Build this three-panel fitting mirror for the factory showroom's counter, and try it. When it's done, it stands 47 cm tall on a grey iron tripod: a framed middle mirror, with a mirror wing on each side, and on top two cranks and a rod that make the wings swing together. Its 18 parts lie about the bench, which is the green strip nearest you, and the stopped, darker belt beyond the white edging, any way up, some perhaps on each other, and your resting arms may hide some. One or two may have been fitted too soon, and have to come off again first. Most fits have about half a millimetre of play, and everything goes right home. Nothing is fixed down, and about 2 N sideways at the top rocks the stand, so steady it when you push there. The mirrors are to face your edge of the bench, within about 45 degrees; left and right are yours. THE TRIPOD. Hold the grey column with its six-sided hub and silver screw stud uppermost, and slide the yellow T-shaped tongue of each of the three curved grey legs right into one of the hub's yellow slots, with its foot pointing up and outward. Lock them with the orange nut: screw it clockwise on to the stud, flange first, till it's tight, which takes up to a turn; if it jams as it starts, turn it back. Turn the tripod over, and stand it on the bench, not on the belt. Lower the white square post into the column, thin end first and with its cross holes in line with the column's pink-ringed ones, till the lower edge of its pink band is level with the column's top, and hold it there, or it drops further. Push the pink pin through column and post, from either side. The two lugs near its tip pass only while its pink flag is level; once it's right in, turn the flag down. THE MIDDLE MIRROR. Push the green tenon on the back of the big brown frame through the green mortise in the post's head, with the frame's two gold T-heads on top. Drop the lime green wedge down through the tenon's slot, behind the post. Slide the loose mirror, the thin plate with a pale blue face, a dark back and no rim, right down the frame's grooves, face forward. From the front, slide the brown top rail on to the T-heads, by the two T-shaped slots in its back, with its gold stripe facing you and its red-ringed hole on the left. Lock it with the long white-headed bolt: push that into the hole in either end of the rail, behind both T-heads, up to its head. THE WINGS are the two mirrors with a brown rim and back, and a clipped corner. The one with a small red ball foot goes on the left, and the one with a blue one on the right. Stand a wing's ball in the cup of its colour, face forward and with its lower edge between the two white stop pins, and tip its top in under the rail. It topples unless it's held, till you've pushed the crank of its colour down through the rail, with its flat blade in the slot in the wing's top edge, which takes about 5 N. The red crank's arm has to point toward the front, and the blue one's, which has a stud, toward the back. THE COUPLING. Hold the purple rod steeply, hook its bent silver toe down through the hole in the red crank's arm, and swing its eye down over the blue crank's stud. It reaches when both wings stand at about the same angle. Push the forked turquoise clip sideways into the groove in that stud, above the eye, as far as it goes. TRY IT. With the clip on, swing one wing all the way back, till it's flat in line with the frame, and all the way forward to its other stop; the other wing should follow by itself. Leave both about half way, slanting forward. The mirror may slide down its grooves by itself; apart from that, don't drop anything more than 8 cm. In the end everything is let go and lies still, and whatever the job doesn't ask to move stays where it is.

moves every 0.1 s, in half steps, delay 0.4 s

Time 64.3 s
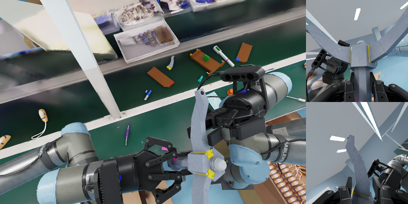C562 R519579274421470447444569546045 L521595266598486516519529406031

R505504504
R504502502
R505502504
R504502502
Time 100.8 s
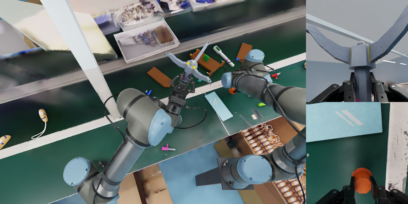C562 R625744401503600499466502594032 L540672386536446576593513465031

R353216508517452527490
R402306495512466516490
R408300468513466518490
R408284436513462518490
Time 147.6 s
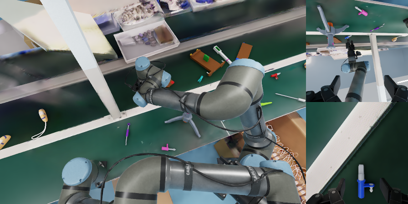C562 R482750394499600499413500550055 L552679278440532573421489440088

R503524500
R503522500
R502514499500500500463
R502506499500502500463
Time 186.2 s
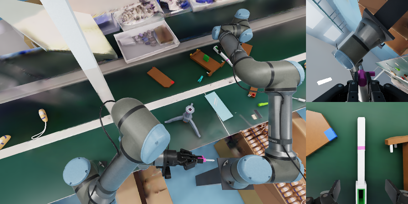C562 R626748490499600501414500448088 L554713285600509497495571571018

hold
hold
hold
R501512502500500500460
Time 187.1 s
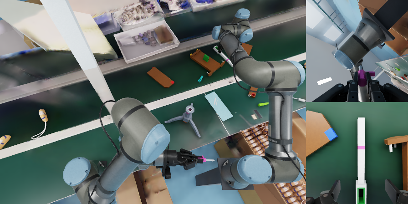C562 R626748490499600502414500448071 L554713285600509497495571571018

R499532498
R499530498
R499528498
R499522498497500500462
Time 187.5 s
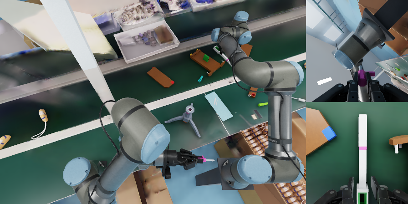C562 R626753490500600502414501449038 L554713285600509497495571571018

R499514498497500500462
R499508498497500500463
R499506498500500500479
R499506498500500500484
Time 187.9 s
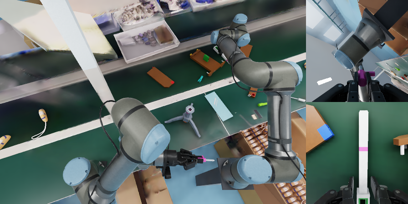C562 R626756490500600502414501449037 L554713285600509497495571571018

R499506498500500500484
R499506498498500501484
R499506498
R499506498
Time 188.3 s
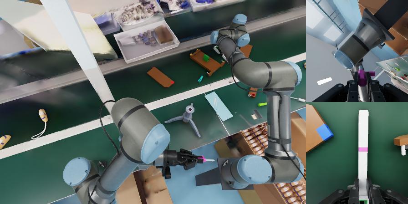C562 R626757490500600502414501449017 L554713285600509497495571571018

R499506498
R499506498
R499494498
R499482498
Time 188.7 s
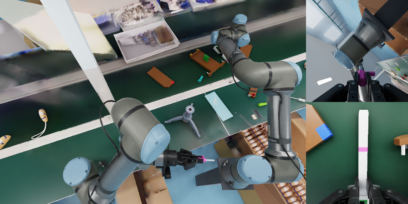C562 R626757490499600502414500449017 L554713285600509497495571571018

R500470500
R500460503
R500458503
R500472500
R500484503
R498494501
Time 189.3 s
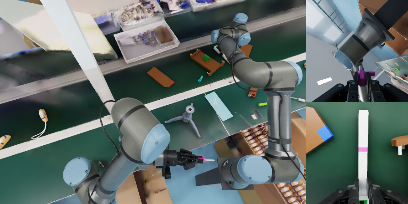C562 R626753490499600501414500449017 L554713285600509497495571571018

R498494501
hold
R501496502
R500496500
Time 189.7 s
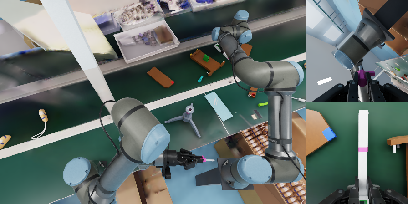C562 R626750490499600501414500449017 L554713285600509497495571571018

hold
hold
hold
hold
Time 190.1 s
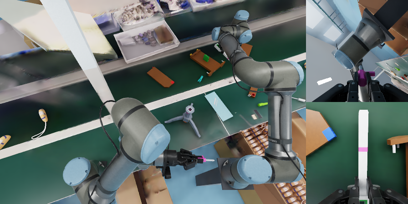C562 R626750490499600501414500449017 L554713285600509497495571571018

L499490496503502498490
L500462480512508489490
L495422456525516477490
L488384429540524463490
L473362401553532454490
L454354373569538445490
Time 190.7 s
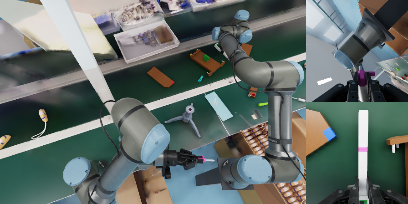C562 R626750490499600501414500449017 L554711284600508496497569572018

L430364350581542438490
L413388336595542433490
L397426332605540431490
L396472341614536429490
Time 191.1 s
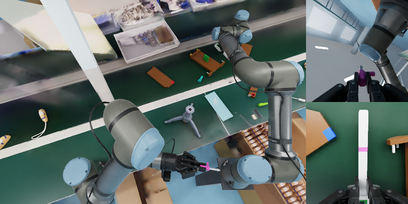C562 R626750490499600501414500449017 L550688268596486477527542587018

L404518362621530429490
L428556394627522430490
L456580433629512429490
L491586477625504431490
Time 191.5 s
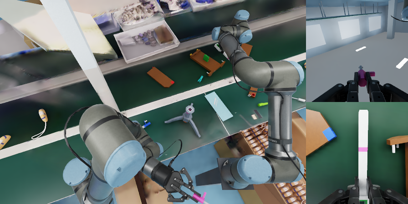C562 R626750490499600501414500449017 L533673239576475440552468579018

L523578518621498432490
L550554552613490435490
L567528572603486437490
L574496582589482442490
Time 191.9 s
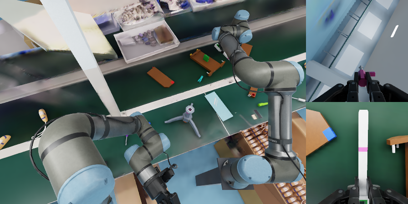C562 R626750490499600501414500449017 L523686224563502422528406521018

L572474581575482450490
L561460574561482458490
L548460559544486468490
L529470536526490478490
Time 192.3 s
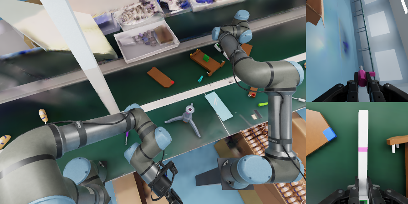C562 R626750490499600501414500449017 L534693235574523437492410457018

L512484516510496490490
L502494503
hold
hold
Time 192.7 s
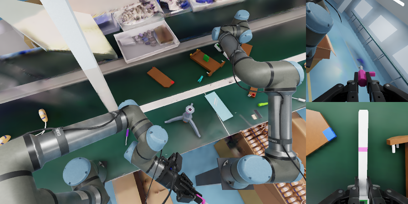C562 R626750490499600501414500449017 L543686246584523451479431431018

hold
L507508512504498499490
L522530541516490495490
L545560586534478492490
L560586630551468488490
L565600668561460488490
L560602694568454488490
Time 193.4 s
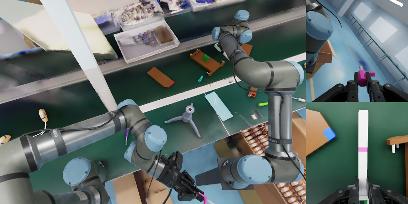C562 R626750490499600501414500449017 L545687249586523454479434428018

L547596711572448490490
L528584715574446493490
L505570704569446497490
L488554684562448500490
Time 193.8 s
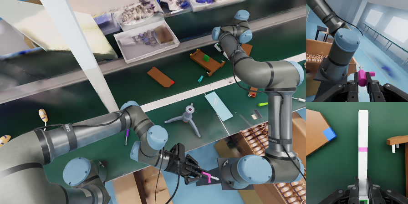C562 R626750490499600501414500449017 L556703276595527484495464407018

L476540654550454501490
L473526616538464502490
L477516571524478502490
L488506531511490502490
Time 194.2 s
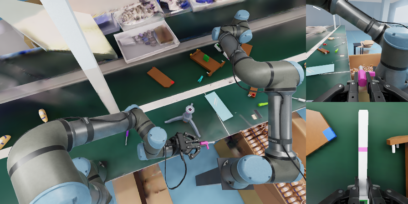C562 R626750490499600501414500449017 L559717313594521528527507404018

L496502508
hold
hold
hold
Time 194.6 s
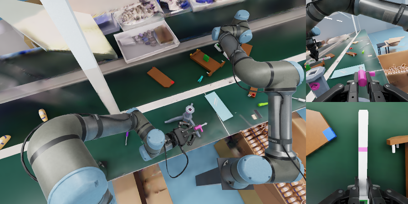C562 R626750490499600501414500449017 L555720329587515546542524413018

R499496498
R495484494498508501490
R491466487496518501490
R485448476494528502490
R480430470492534503490
R478418459491542504490
R476408453488548504490
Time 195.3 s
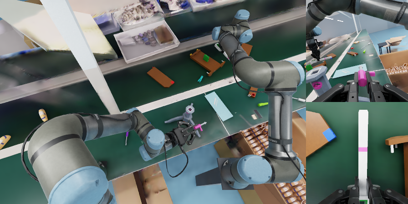C562 R626748489499600500412499453017 L555720329587515547542524413018

R474398447488552504490
R472396441487554502490
R471392437487556502490
R473396433486556501490
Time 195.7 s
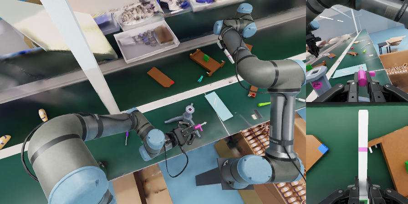C562 R622734482496600495403495476017 L555720329587515547542524413018

R477398430484554499490
R478406432486550498490
R480414435486546498490
R482424441489540498490
